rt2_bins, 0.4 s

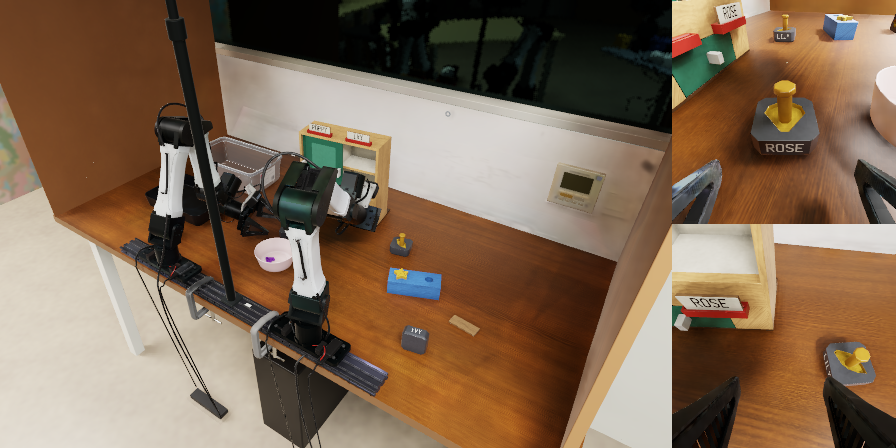R 392 -165 124, 78 10 -61, 14 -99 1, 61. L 309 141 33, 34 -89 -30, -93 -36 0, 92. Camera -598 -742 901, 67 47 -57, 57 -82 -1

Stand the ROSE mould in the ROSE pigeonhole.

0 105 102 127 123 159 130 54 128 128 128 128 128 128 1
